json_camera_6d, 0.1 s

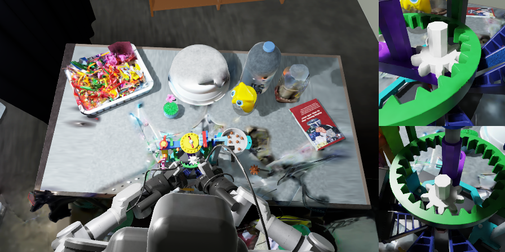R 33 171 1223, -51 -38 77, 79 -55 25, 18. L 12 167 1261, 74 -42 53, 62 72 -30, 12. Camera 1326, 2 -40 -91
{"right": {"position": [0.033, 0.171, 1.223], "rotation": [-0.327, -0.741, -0.586, 0.794, -0.552, 0.255], "gripper": 0.018}, "left": {"position": [0.012, 0.167, 1.261], "rotation": [0.254, -0.550, -0.796, 0.622, 0.723, -0.301], "gripper": 0.012}}

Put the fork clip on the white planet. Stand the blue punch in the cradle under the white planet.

{"right": {"position": [0.033, 0.170, 1.222], "rotation": [-0.326, -0.740, -0.588, 0.793, -0.552, 0.256], "gripper": 0.003}, "left": {"position": [0.012, 0.168, 1.263], "rotation": [0.256, -0.548, -0.796, 0.617, 0.727, -0.302], "gripper": 0.025}}
